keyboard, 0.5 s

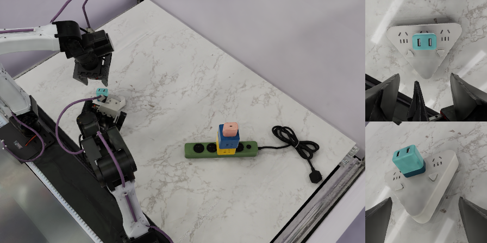R -269 1096 780, 9 23 97, 91 37 -17, 86. L -291 1017 854, 7 92 38, 99 -2 -12, 64. Camera 1175, 0 83 56, 100 0 0

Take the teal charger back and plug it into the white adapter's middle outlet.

-
